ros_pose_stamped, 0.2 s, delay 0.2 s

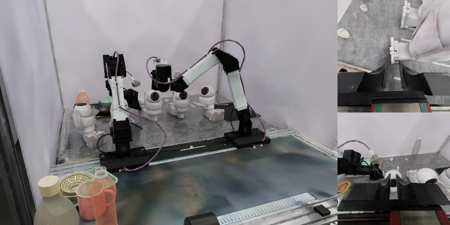R 311 65 237, 100 -10 0, -10 -99 -4, 16. L 446 140 65, 19 -86 -47, -97 -23 4, 33. Camera -951 423 584, 88 -30 -37, -32 -95 0
right_pose: {position: {x: 0.3105, y: 0.0647, z: 0.2369}, orientation: {x: 0.706, y: -0.048, z: 0.707, w: 0.020}}
right_gripper: {position: 0.0162}
left_pose: {position: {x: 0.4460, y: 0.1404, z: 0.0646}, orientation: {x: 0.679, y: -0.522, z: 0.396, w: 0.333}}
left_gripper: {position: 0.0334}

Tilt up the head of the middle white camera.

right_pose: {position: {x: 0.3512, y: 0.0697, z: 0.2128}, orientation: {x: 0.710, y: -0.023, z: 0.704, w: 0.027}}
right_gripper: {position: 0.0158}
left_pose: {position: {x: 0.4519, y: 0.1312, z: 0.0525}, orientation: {x: 0.679, y: -0.522, z: 0.403, w: 0.323}}
left_gripper: {position: 0.0347}
